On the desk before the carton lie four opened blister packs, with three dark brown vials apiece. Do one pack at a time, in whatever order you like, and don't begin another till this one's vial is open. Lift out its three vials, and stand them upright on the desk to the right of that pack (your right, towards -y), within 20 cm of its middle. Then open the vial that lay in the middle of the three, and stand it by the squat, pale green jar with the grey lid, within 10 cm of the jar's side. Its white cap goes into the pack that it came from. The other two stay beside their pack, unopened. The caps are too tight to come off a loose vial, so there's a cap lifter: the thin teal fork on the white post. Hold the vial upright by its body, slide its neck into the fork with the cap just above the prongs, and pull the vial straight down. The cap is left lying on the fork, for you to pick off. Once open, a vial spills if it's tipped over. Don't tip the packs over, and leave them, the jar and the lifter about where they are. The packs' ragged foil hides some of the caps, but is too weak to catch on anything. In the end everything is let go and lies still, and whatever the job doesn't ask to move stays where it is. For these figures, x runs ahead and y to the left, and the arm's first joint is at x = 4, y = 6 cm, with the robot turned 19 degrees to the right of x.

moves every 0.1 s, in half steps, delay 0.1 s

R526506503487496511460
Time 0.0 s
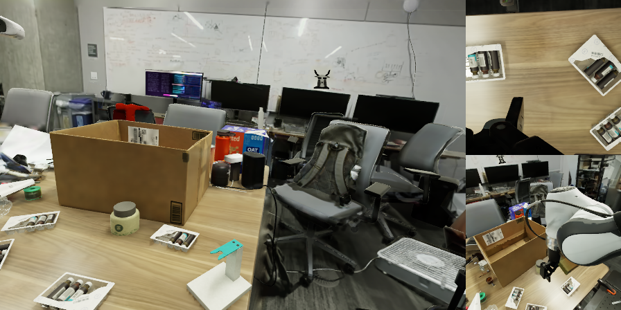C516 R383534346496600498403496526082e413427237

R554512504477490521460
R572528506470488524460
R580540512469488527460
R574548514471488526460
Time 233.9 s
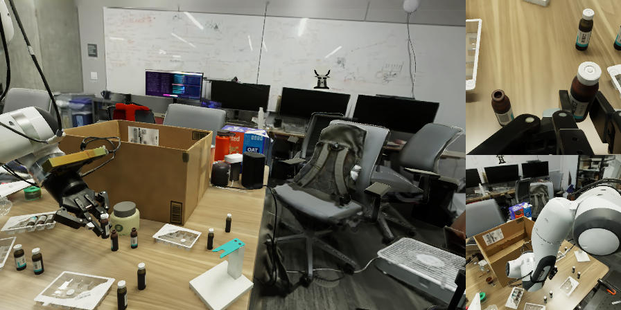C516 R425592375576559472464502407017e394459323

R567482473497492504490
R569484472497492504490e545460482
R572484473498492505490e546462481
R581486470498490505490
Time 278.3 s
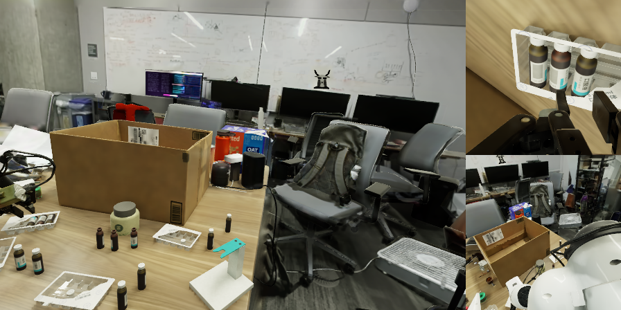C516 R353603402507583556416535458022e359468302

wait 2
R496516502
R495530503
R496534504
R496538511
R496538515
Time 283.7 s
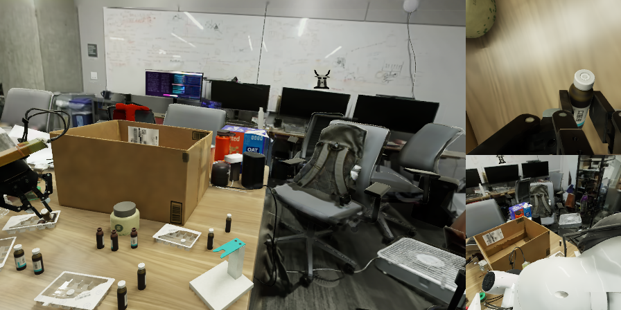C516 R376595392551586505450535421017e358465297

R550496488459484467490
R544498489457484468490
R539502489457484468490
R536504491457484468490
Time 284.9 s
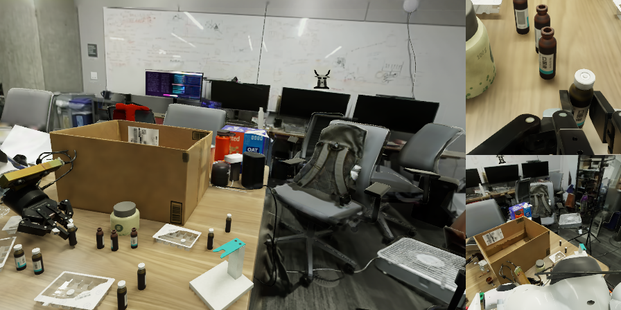C516 R396605385586547481477503403017e355493310

R483494506
R482494504
R483498502
R485502501
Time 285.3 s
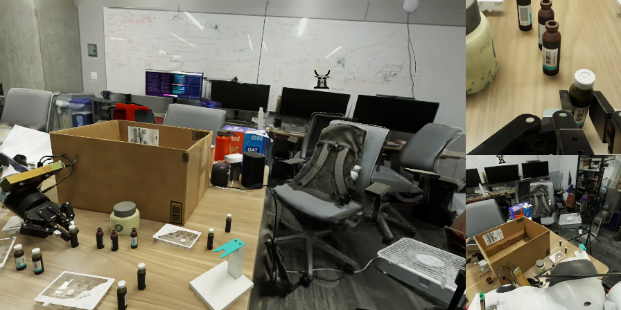C516 R396606386587546481478502403017e355496311

R485506501
R485510501
R485514501
R485514501
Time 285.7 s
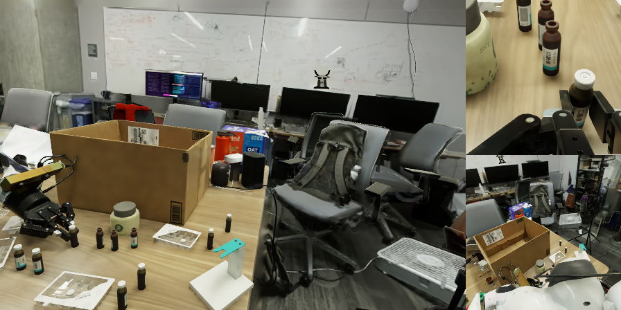C516 R396606386587545481477502403017e355497311

R485514501496500506490
R485514501496500506490
R485514501496500506490
R485514501496500506490
R485514501496500506490
R485514501498500505490
R485514501496500506490
R488510499496500506515
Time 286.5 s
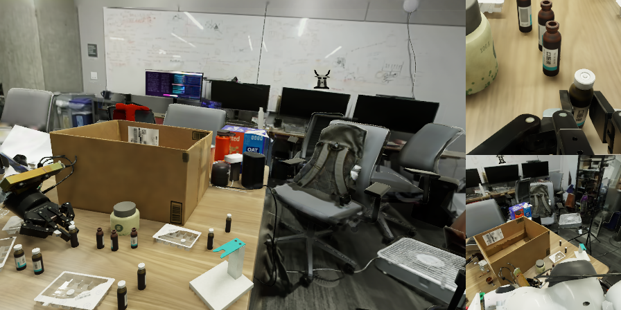C516 R396606386588544481477502403017e356498311

R492508497497500508515
R496504497497500508515
R501496497498500505509
R480474501
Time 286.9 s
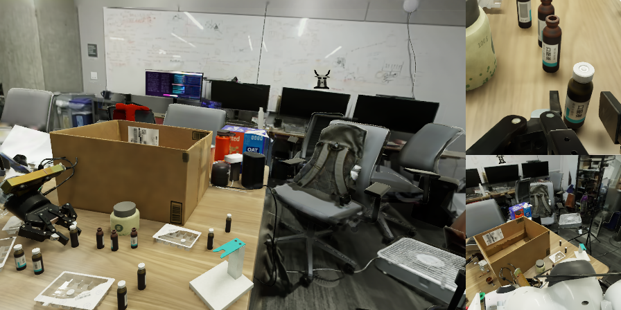C516 R397608386587545480477501403032e356498312

R458456505
R445448510505502511500
R437442509510504515500
R443446506521508523500
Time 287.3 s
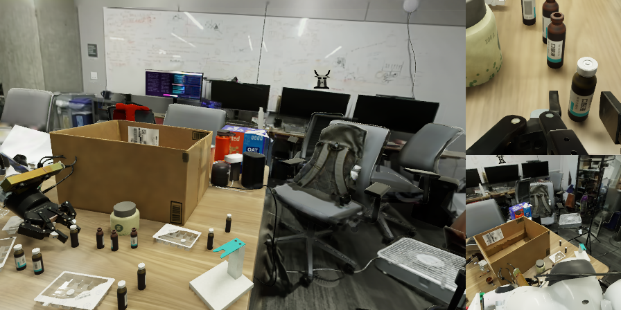C516 R394606388587547482478502402032e356497312

R447454502530514532500
R452464497537516538500
R453470492538520541500
R453472490539520543500
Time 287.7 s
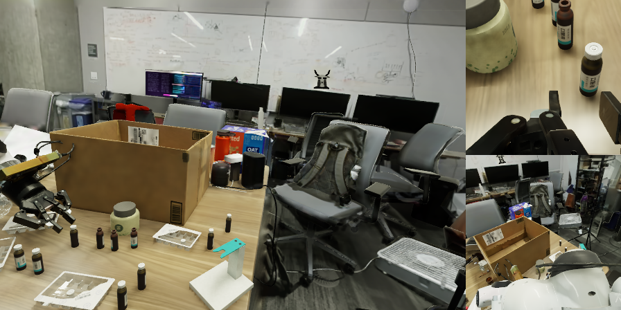C516 R388603393580559487474513404032e357489311

R450472489539520543500
R447474488539520543490
R445474489539520543490
R445474489539520543492
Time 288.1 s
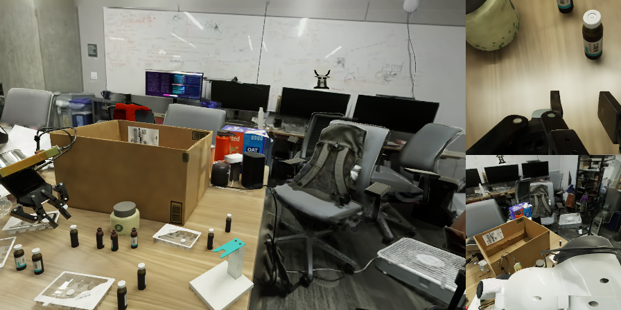C516 R382603396566575496464526410026e358479308

R445474492539520543500
R445474494539520543500
R445476494539518543500
R446476496538518541500
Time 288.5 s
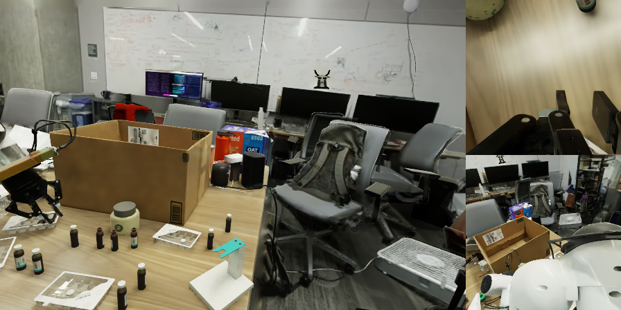C516 R375603399551586508452536420022e359472305

R448478495538518541500
R449478496538518541500
R449480496538518541500
R451482496537518542500
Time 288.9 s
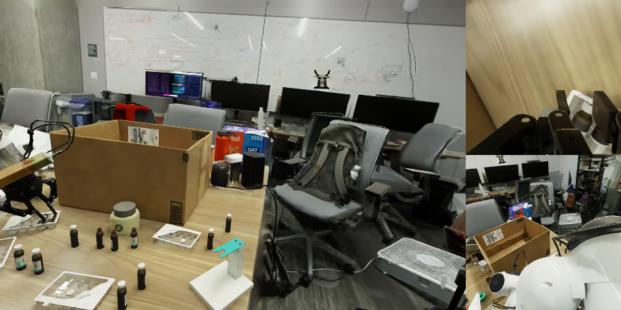C516 R368604403536590524440542431022e360468302

R457480495536518540500
R467478492527514531500
R474478493523514529500
R478478496522512527500
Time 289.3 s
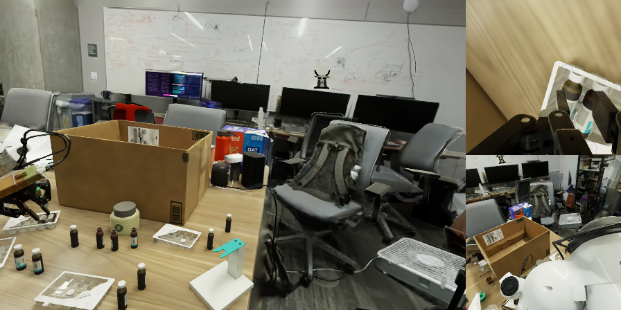C516 R363605404523590538430542443022e359468302

R479478499523512529500
R487480497516510523500
R490482498519512524500
R487482502522512527500
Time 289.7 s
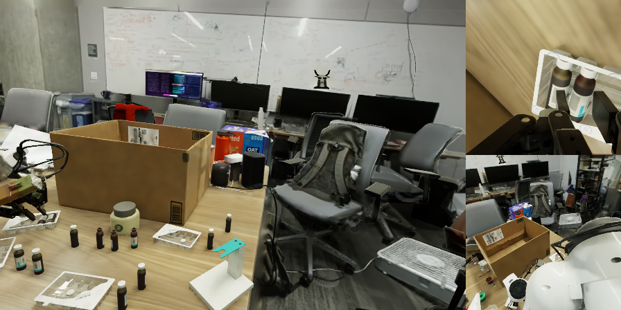C516 R359605404514587547423540450022e360468303

R487482502523512524500
R495484498517510516500
R500482500512508510500
R502482499507506505500
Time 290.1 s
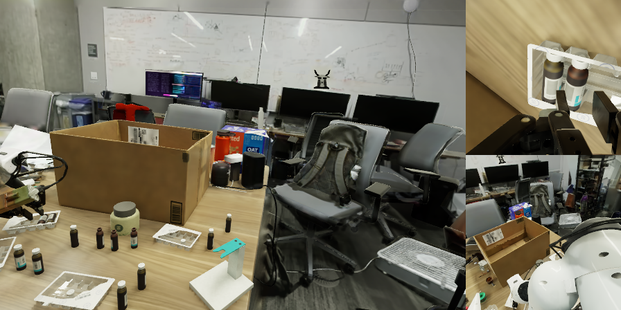C516 R357606405508584554418536456022e361469306

R503480501504504504500
R504480500
R504482500
R504484498
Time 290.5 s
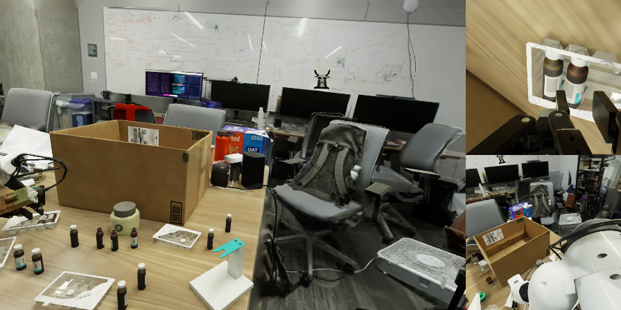C516 R357605405507583556416535458022e361470306

R502486495
R501488493
R499490494
R500492496
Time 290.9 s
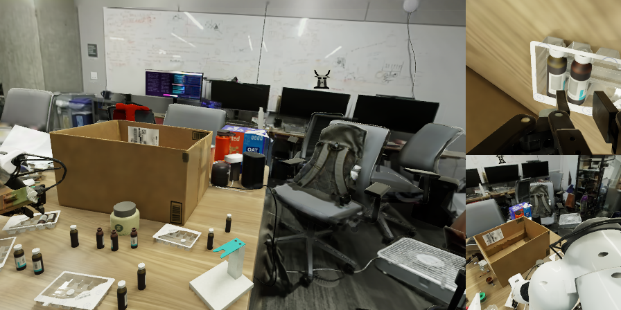C516 R358604405507582556415535460022e361469306

R499496498
hold
hold
R500504500
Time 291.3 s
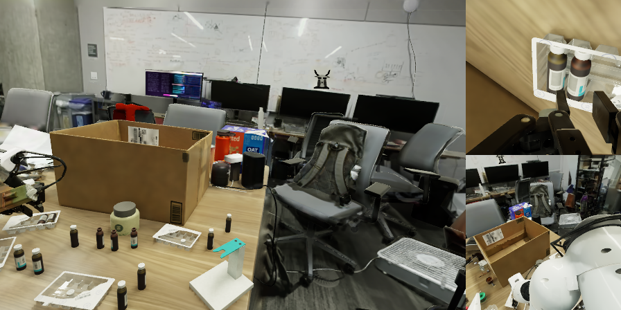C516 R358603405506583556416535459022e362468305

hold
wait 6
R500518509
R500528513499498498500
R499532516
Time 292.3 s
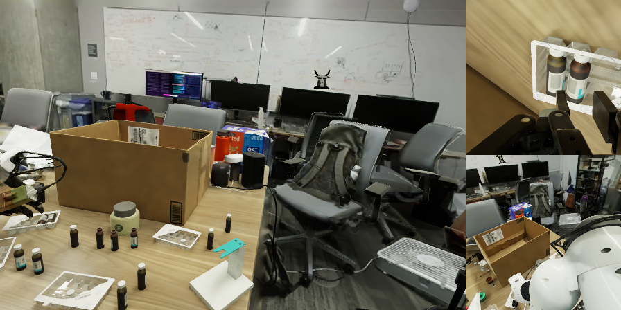C516 R358603404507583556416535458022e362468305

R498536519
R496536520
R496528518
R496520518
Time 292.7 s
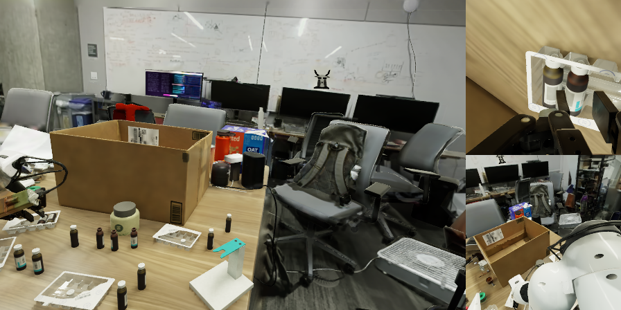C516 R358607405507583555416535458022e361471307

R496512515
R496508515
R497506513
R497506513
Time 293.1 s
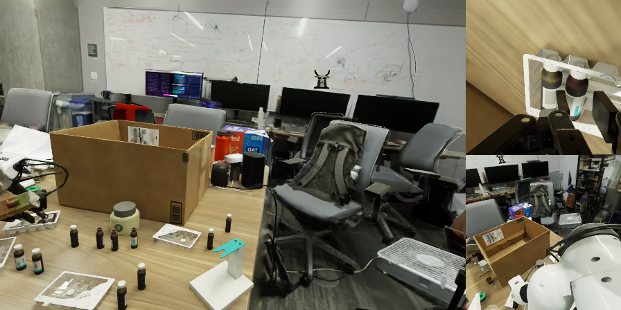C516 R358609405508583555417535458022e361473307

R498506510
R497506508
R497504504
R496506502
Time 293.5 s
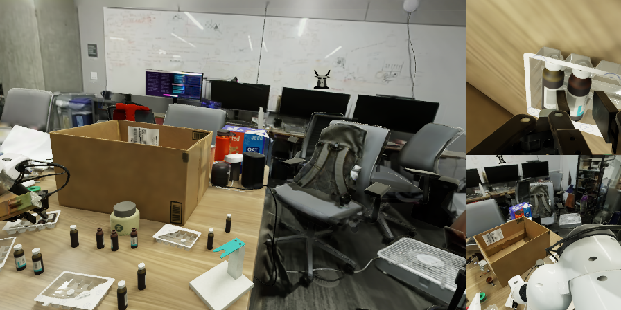C516 R358609407507583555416535458022e361473308

R496508502
R498510501
R498512501
R500514500
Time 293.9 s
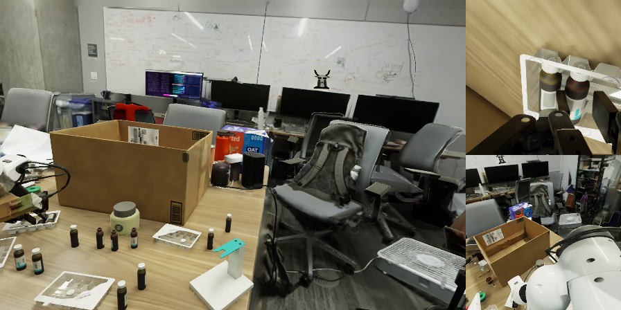C516 R357611407507583555417535457022e361475309

R500516500
R498510501
R500508500
R499508498
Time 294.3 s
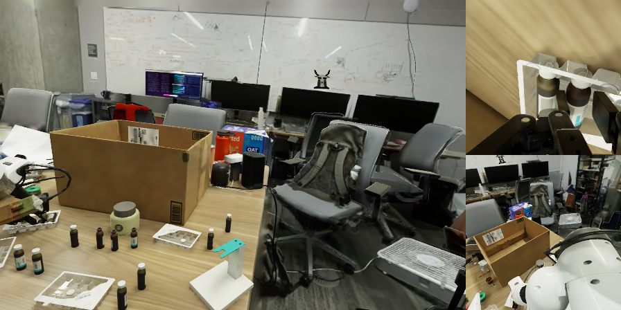C516 R357612407507583556417536457022e361476310

R500508496
R500508496
R502508495
R502508495
R502508495
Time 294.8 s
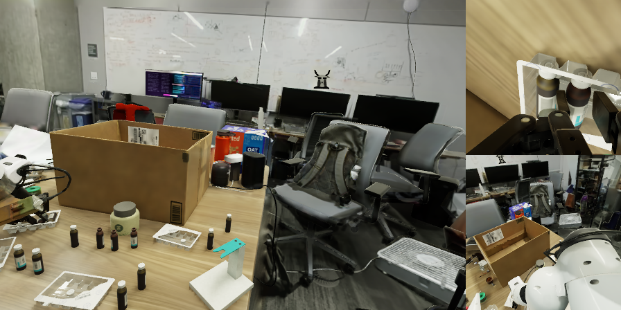C516 R357612408507583556417536457022e361476310

R502508495
R502508495
R502508495500500500478
R501508493500500500478
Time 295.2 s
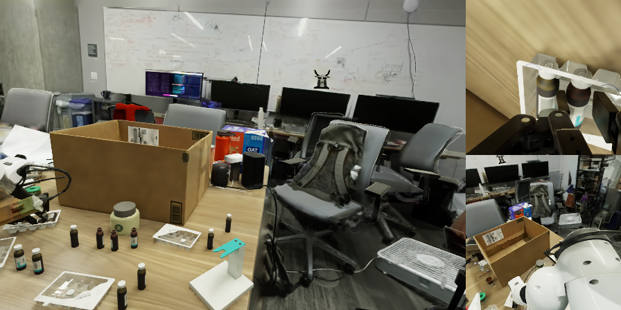C516 R357612408506583556417535458021e361476310

R502508495500500500480
R504508494498502501482
R504488482497502499482
R504468473497502499482
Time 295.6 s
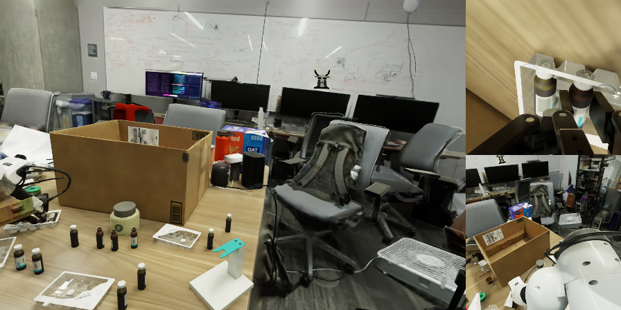C516 R357612408506582557417535458017e361476310

R504450473
R504434473
R507422479494496492490
R512420483489490483490
R519426484481484471490
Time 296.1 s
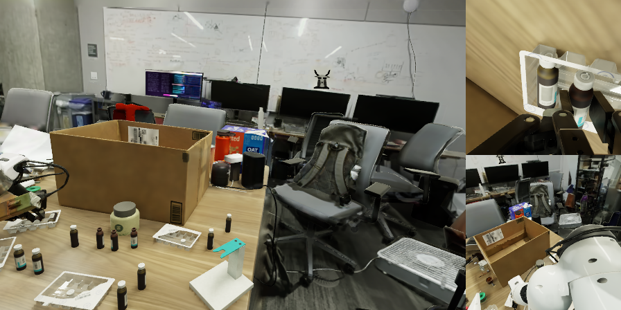C516 R357608407507582556417536457017e360473307

R523434484478478464490
R527442487478474460490
R528448488477472458490
R531454491476472456490
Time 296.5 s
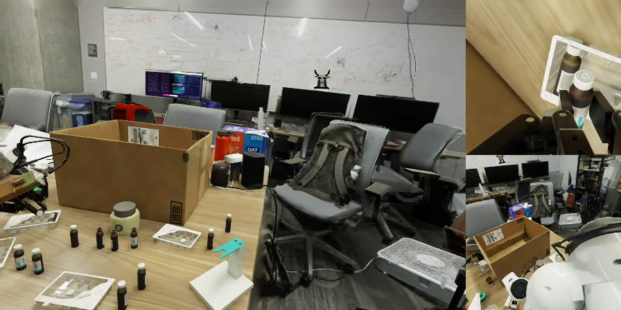C516 R360602407515585550429544446017e359468302

R532456497476472456490
R532458502476472456490
R531460504477472458490
R532464506477472458490
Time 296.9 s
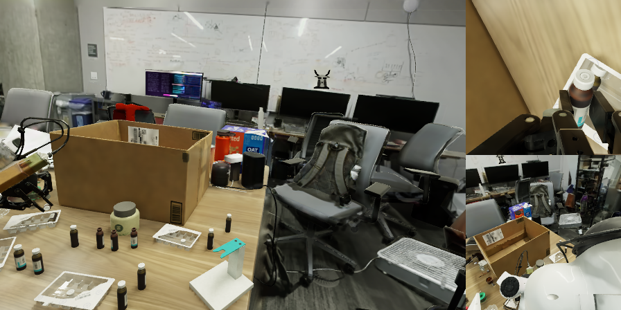C516 R365599406528586542447551432017e358467298

R533468508476470456490
R535472512476470456490
R533476513478470455490
R534478514478472455490
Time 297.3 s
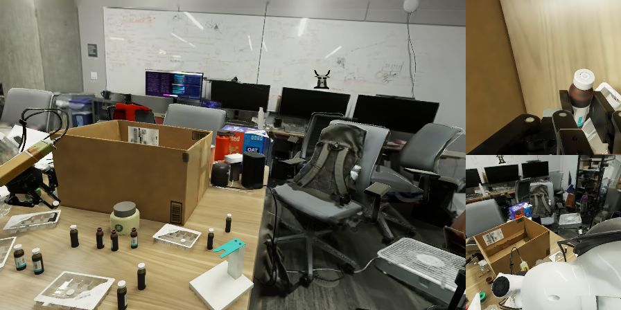C516 R371597407540584537468550419017e357467298

R534478514478472455490
R532480515478472455490
R531480518478472455490
R531482518478472455490
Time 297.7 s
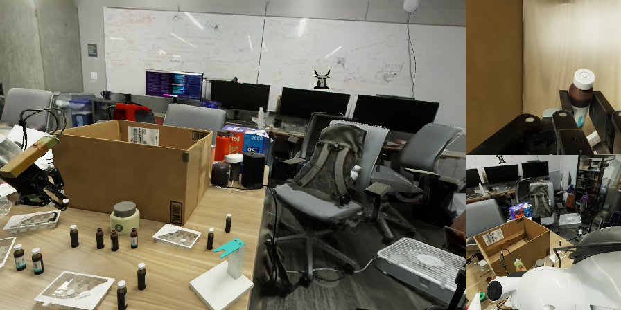C516 R377597409552578534490545411017e356471299

R531484518478472455490
R529486517478472455490
R527488518478472455490
R525490519478472455490
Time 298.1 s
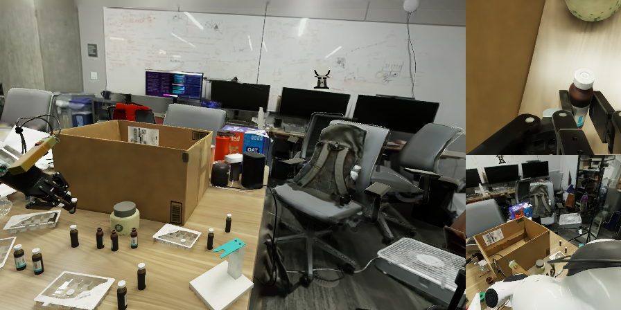C516 R382598410563570533512534407017e353477300

R525490519479472457490
R522492518479472457490
R520494517478474455490
R515494517478474455490
